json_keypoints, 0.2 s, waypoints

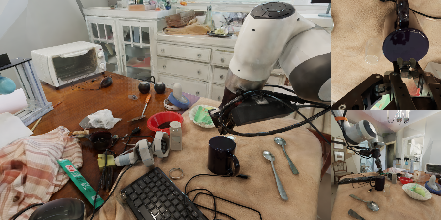R 494 21 154, 18 -21 -96, 70 72 -3, 25. Camera 378 533 518, 46 -72 -51, -85 -53 -2
{"arm": {"points": [472.0, 46.9, 269.1, 478.3, 5.3, 154.6, 509.5, 37.2, 153.4]}}

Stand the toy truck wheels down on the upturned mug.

{"arm": {"points": [465.0, 53.3, 262.4, 481.1, 23.1, 146.9, 495.4, 37.3, 147.0]}}
